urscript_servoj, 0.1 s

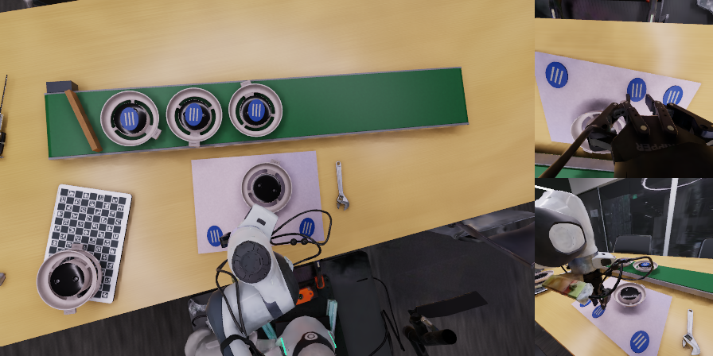R joints 7 -6 18 -160 2 156 12, 359 158 29, 4 0 -100, -18 98 -1, 40. Camera 459 171 893, 5 -10 -99, -8 -99 9
servoj([0.1145, -0.1121, 0.3182, -2.7859, 0.0329, 2.7290, 0.2047])
rq_move(139)

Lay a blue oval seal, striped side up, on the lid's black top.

servoj([0.1136, -0.1086, 0.3200, -2.7853, 0.0332, 2.7303, 0.2050])
